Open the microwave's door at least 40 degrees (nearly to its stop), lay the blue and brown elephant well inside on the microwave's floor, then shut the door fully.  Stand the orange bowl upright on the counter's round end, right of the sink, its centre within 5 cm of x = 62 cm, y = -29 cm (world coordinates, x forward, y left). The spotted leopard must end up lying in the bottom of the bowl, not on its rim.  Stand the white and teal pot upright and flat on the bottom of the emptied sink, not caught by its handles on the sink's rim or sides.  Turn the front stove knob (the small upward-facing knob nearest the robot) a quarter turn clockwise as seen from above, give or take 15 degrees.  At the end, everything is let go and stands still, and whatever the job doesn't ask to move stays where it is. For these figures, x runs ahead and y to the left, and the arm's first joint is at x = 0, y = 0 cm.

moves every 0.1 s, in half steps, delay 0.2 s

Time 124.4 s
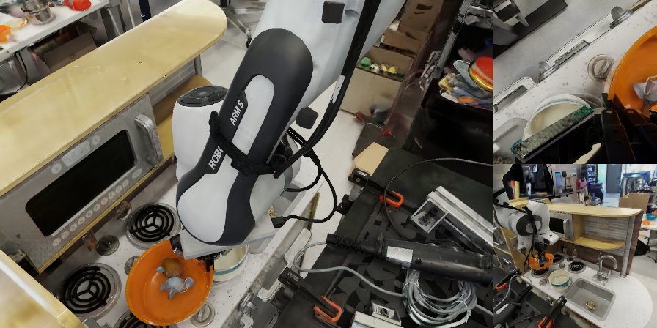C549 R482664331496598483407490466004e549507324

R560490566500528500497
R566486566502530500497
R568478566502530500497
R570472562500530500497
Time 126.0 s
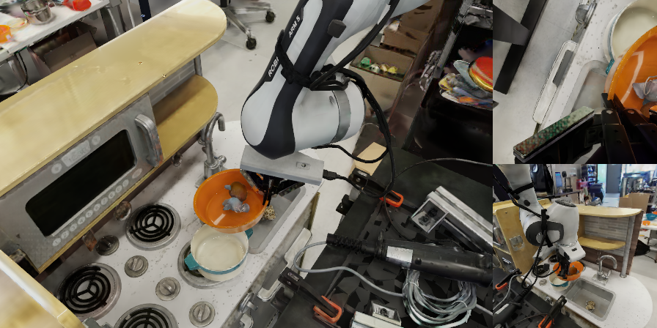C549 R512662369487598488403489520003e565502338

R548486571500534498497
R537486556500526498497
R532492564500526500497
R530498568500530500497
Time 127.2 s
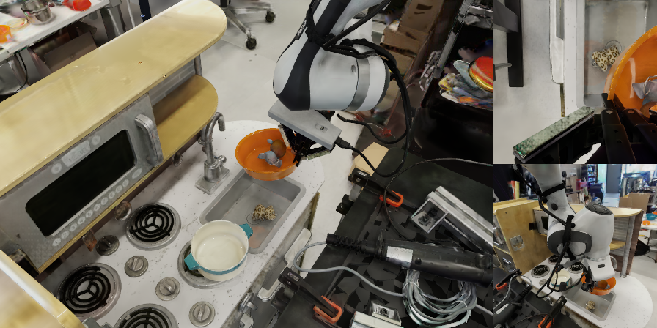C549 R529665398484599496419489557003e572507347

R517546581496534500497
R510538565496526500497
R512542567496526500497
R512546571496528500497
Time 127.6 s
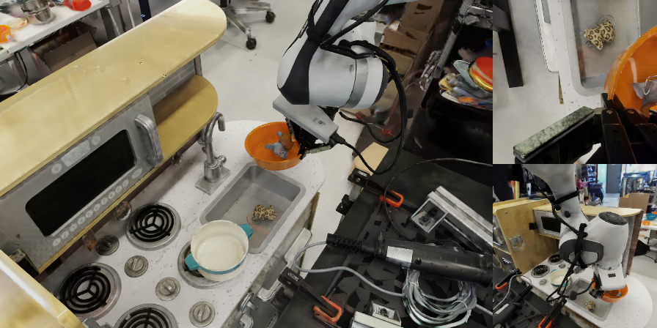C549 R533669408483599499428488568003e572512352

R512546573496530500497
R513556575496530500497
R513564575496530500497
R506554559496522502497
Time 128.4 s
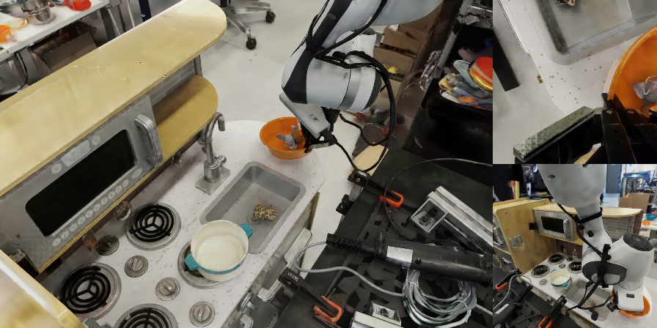C549 R539683424483598503446488583003e572528360

R491544517496504500497
R491540513
R493536512
R493530510
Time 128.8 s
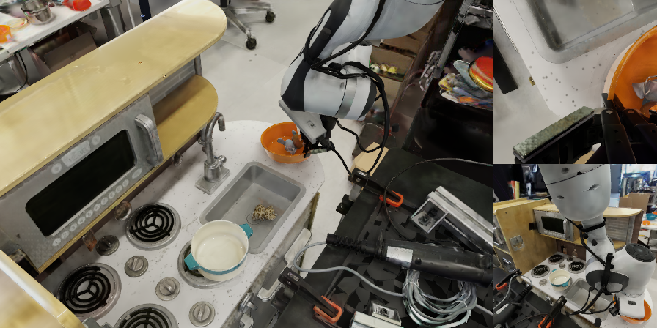C549 R539689426483598503447489584003e571534361

R493526510
R494526508
R496528504
R498530502
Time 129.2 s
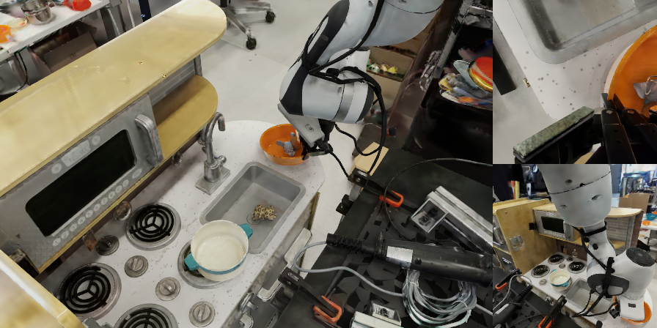C549 R539692427483598503448488584004e571536362

R498534500
R498534498
R498534498
R498532498496502500527
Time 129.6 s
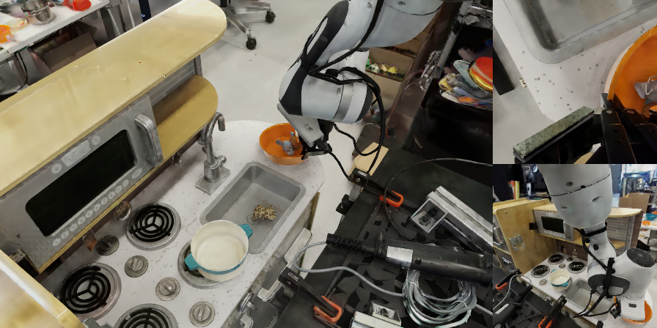C549 R538692427483598503448488584004e571537362

R500530498496502500527
R500530498496502500525
R496520502496502500515
R494510506498502500506
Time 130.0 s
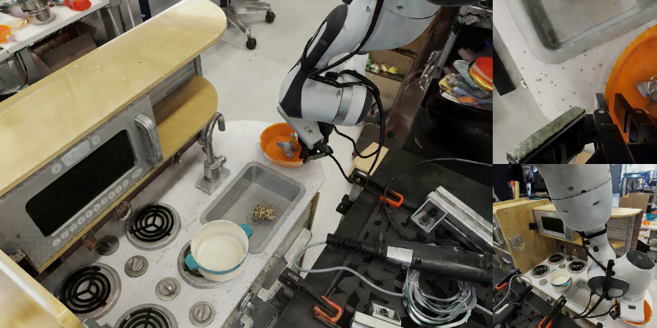C549 R539695426483599502448489585025e571539363

R494500504
R496494502
R498494498
R500494496
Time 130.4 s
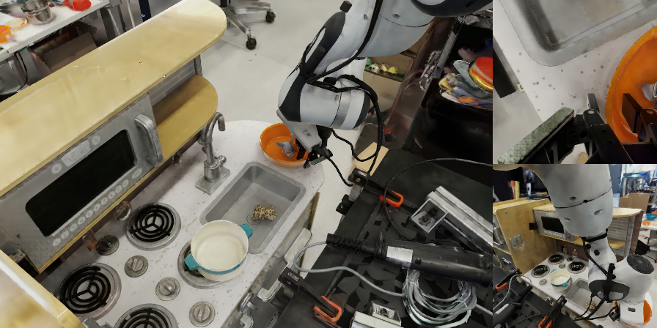C549 R538697427482598502449489585031e571542363

R502496496
R504496496
R504496496
R504496496
R502496496
R502496496
R502496496
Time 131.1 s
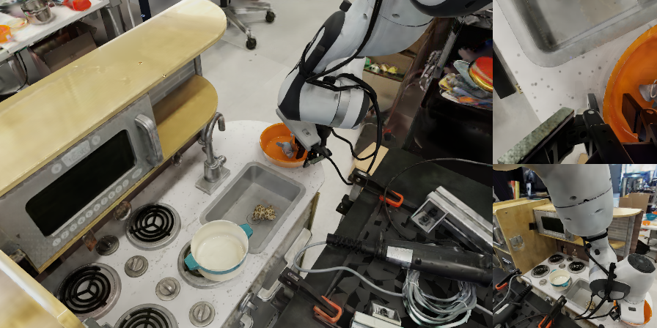C549 R538697427483598502449489585031e570542363

R502496496
R504496496
R504496496
R502496496
R502498498
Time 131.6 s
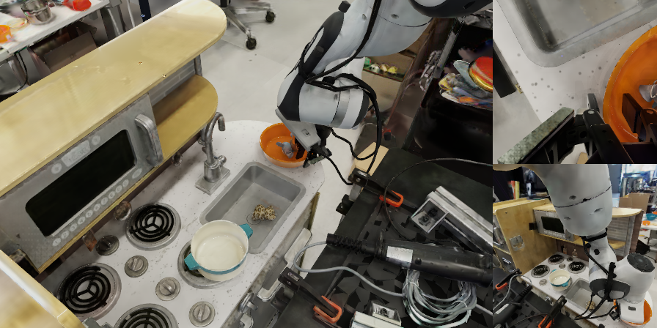C549 R538697427483599502448490585031e570542363

R500498498
hold
hold
hold
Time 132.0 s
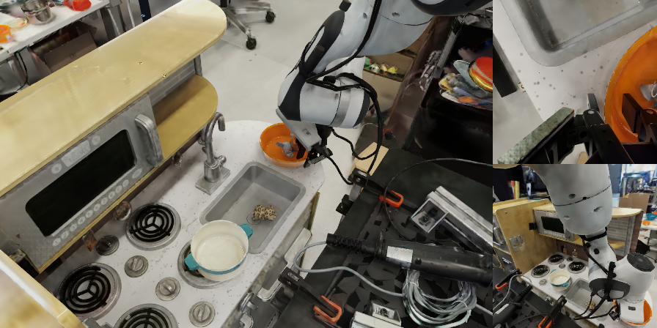C549 R538696427483599502448490585031e570540362

hold
R502480500
R506460500
R499432490502490502500
R489410479504480502500
R474408462508464502500
R457416449510454503500
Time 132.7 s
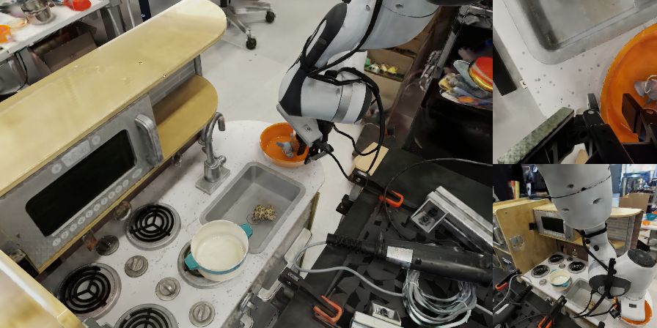C549 R538690427483599502446489584031e571535361

R448428441514448503500
R445436443516446503500
R447440445518444503500
R449442449520444503500
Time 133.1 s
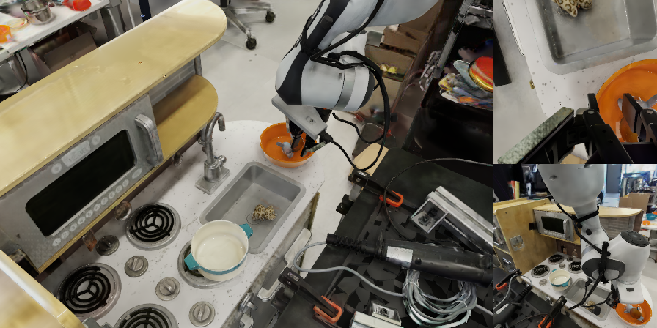C549 R531678420481598502429485569031e571524358

R449440453520444505500
R449438455520444505500
R449438457520444505500
R448436459520446505500
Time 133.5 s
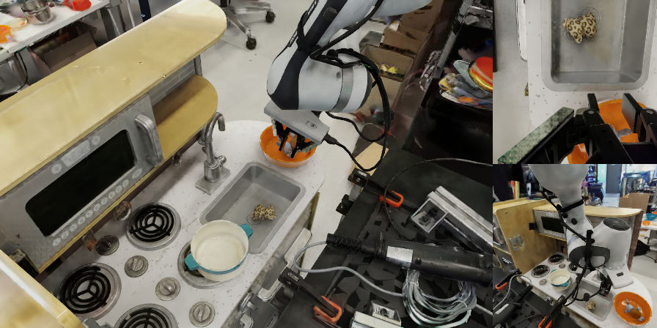C549 R523671411479598503413480545031e571517354

R448436461520446505500
R446436461520446505500
R446436461520446505500
R444436461520446505500
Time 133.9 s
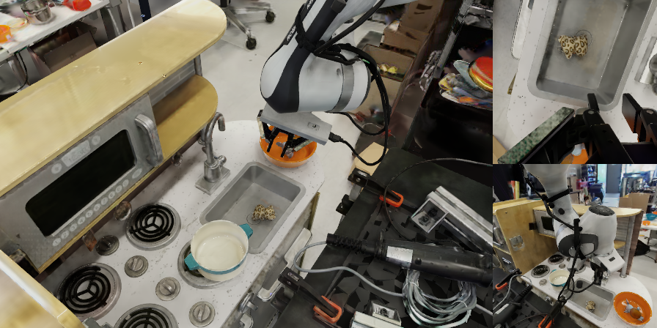C549 R515662404477597504405476519031e572510350

R444436461522444505500
R442436462522444507500
R442436462522446507500
R442436464520446507500
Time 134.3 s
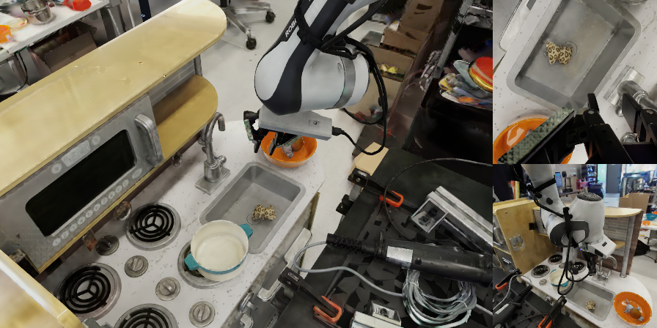C549 R506654396474596504404474491031e573504346

R442436464520446507504
R442436466520446507500
R440434464520446507505
R440434464520446507500
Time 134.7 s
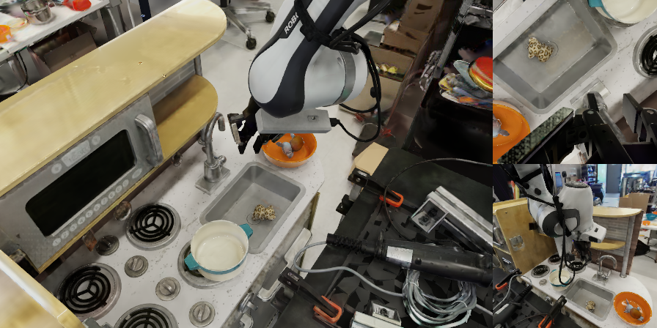C549 R498646388471596504411474463035e574499341

R440434464518444505500
R442434464518444505500
R442434464518444505500
R442432464516446507500
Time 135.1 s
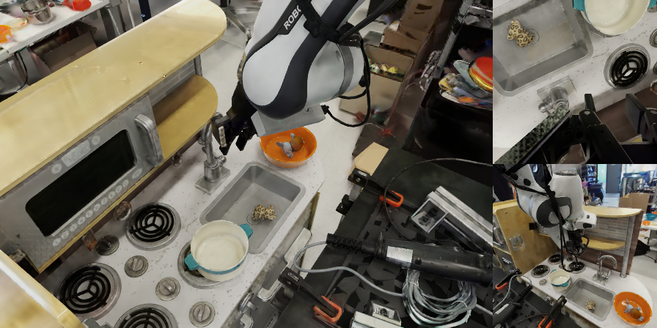C549 R490637381468595503425477439036e575495337

R442432464516446507505
R442432466516446507505
R440434470516446507506
R438434470516446507500
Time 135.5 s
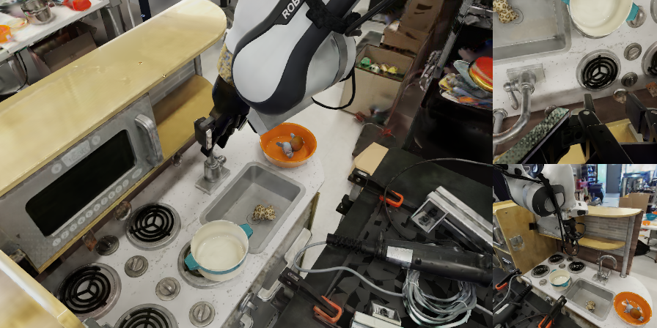C549 R482629373467594501444481419042e576492334

R427442480514454507500
R421450489512464507500
R424460501508474506500
R425472509506484506500
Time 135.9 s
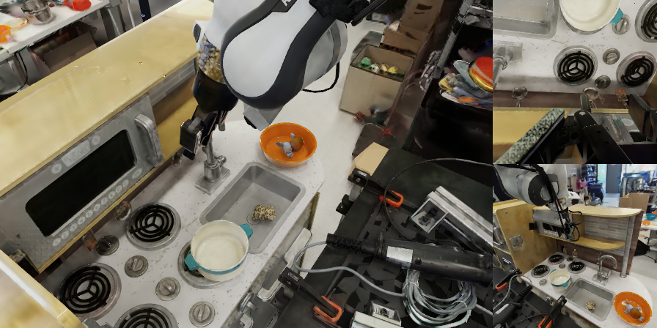C549 R475622366466594499465486408044e577490331

R427480514504490506500
R429488516502494506500
R433494518502496506500
R441498520500498506500
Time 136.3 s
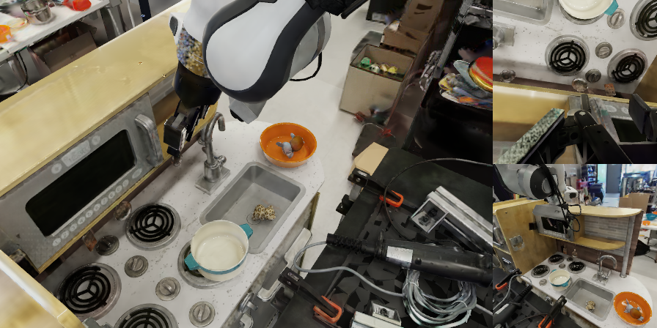C549 R469619364466594498471488405044e575490330

R443500521500500506500
R445500521500500506500
R445498521500500506500
R445498519500500506500
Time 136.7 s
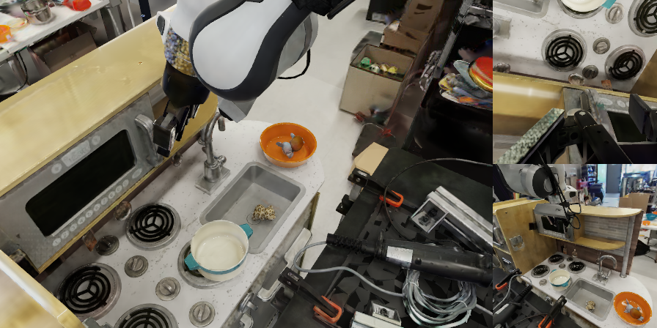C549 R466619364466594498472488405044e573491331

R447498519500502506500
R453498519500502506500
R459498520
R463498520
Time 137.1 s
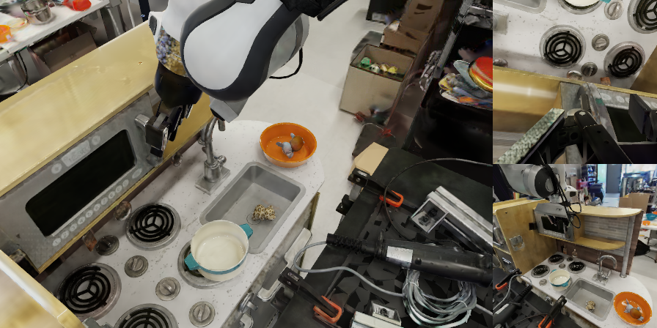C549 R463619364466594498472488405044e572492331

R465498522
R465498520
R469498518
R477500513
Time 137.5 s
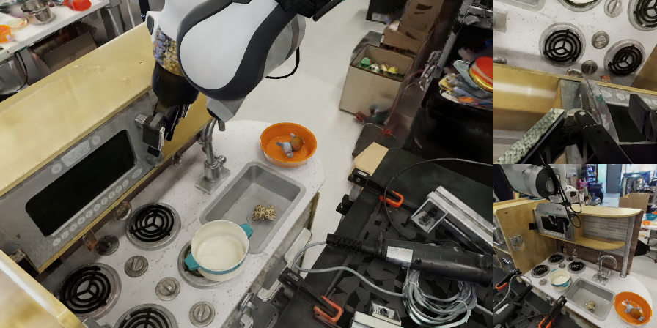C549 R461619365465594498472487405044e571493332

R486500507
R494498504
hold
R504496498
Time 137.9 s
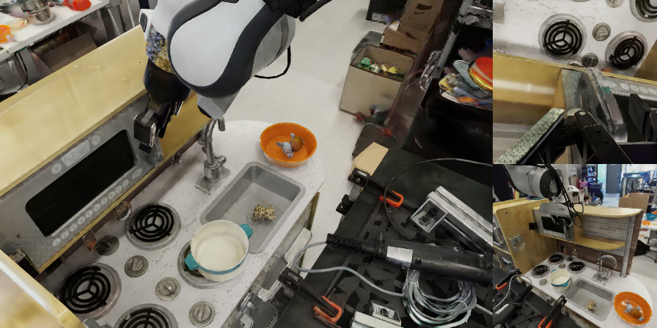C549 R458619367464593498472487405044e570495333

R506496498
R506498498
R506498498
R506498498
R506498498
R506498498
R506498498
R506498498502500500460
R506498498502500500460
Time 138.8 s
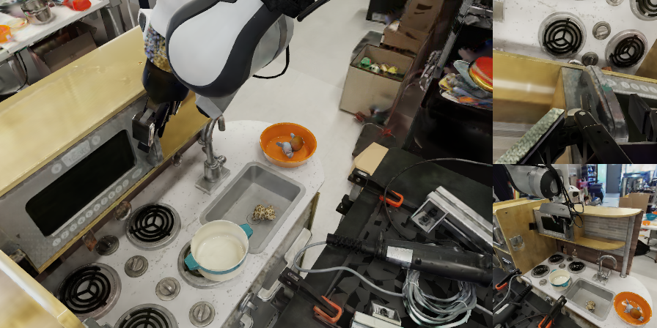C549 R458619367464593498472487405044e570495333

R504498498502500500460
R504496500502500500470
R500496496500500500476
R498496496500500500476
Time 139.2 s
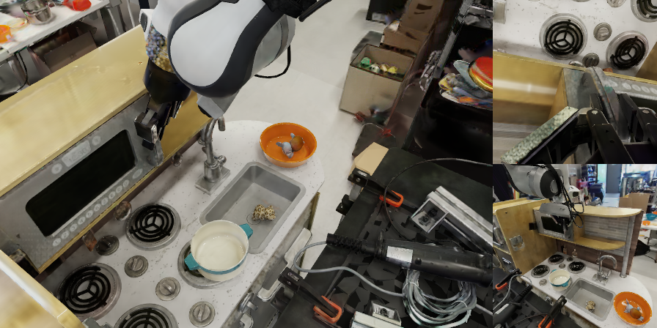C549 R458619367464593498472487405025e570495333

R498496498500500500476
R498496498
R498496498
R496496498
R496496500
R502496494500502502490
R509496489500506502490
R519496477500514502490
R530496468500520502490
R541496452500528502490
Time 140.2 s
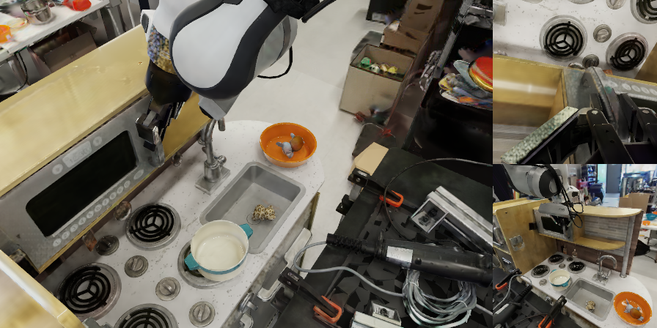C549 R460619366464593499470487405025e570493331

R550496441500534502490
R557496427500540502490
R559496417498542502490
R544496433498532502490
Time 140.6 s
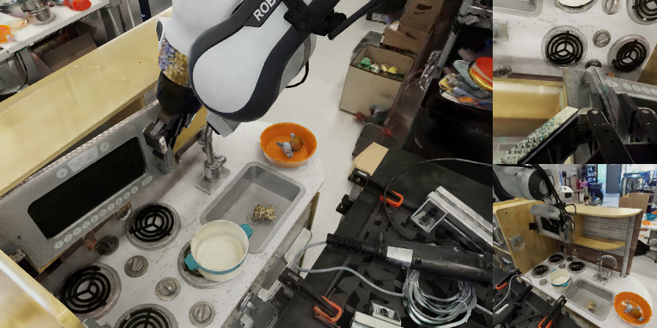C549 R466619360465593505458488410025e571489324

R540496428498534502490
R539496426500536502490
R528496442500530502490
R528496434500532504490
